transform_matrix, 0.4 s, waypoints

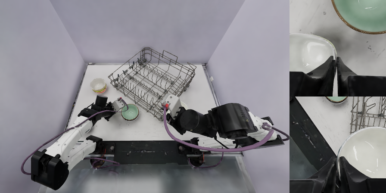R 65 -97 352, 46 57 -69, 82 -57 8, 4. L 209 224 87, 45 -35 -82, -79 -58 -18, 3. Camera -111 10 853, 51 0 -86, 0 -100 0
right matrix: 0.347 0.819 0.457 0.065 0.597 -0.569 0.566 -0.097 0.723 0.076 -0.686 0.352; gripper: 0.004
left matrix: 0.413 -0.795 0.445 0.209 -0.734 -0.580 -0.353 0.224 0.539 -0.181 -0.823 0.087; gripper: 0.003

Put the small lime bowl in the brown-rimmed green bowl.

right matrix: 0.346 0.820 0.456 0.064 0.599 -0.567 0.565 -0.096 0.722 0.078 -0.688 0.352; gripper: 0.000
left matrix: 0.402 -0.799 0.448 0.211 -0.735 -0.573 -0.362 0.222 0.546 -0.184 -0.818 0.097; gripper: 0.000
